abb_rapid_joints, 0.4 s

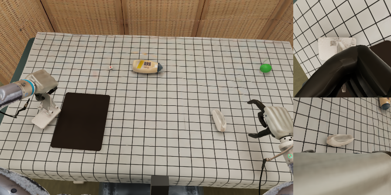R joints 10 -74 2 -86 -88 80 3, 344 -339 146, 31 62 -72, 90 4 43, 104, tips -21 72 137, -29 161 139, -36 80 97, -44 81 71, -62 81 66. L joints -37 -54 -13 -79 103 14 2, 420 441 123, -16 27 -95, 83 -48 -28, 4, tips -2 100 109, 18 109 140, 22 76 85, 36 79 70, 53 80 66. Camera -5 27 871, 51 2 -86, 4 -100 0
T_ROB_R: MoveAbsJ [9.7,-73.9,2.2,-86.4,-88.4,80.2,3.2], vmax, fine, tool0;
T_ROB_R: g_MoveTo 104.0;
T_ROB_R: Set_thumb [-21.1,71.7,137.1];
T_ROB_R: Set_index [-29.1,161.4,138.7];
T_ROB_R: Set_middle [-36.0,79.7,97.0];
T_ROB_R: Set_ring [-43.8,81.1,71.3];
T_ROB_R: Set_little [-62.0,81.4,66.1];
T_ROB_L: MoveAbsJ [-37.2,-54.4,-12.9,-79.4,103.3,14.3,1.7], vmax, fine, tool0;
T_ROB_L: g_MoveTo 4.5;
T_ROB_L: Set_thumb [-1.9,100.3,109.3];
T_ROB_L: Set_index [18.2,108.7,140.2];
T_ROB_L: Set_middle [22.0,76.4,84.7];
T_ROB_L: Set_ring [35.7,79.5,70.4];
T_ROB_L: Set_little [53.4,79.7,65.8];

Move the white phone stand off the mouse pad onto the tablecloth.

T_ROB_L: MoveAbsJ [-39.6,-55.5,0.7,-67.4,115.6,28.7,-14.4], vmax, fine, tool0;
T_ROB_L: g_MoveTo 0.0;
T_ROB_L: Set_thumb [-1.9,100.3,109.4];
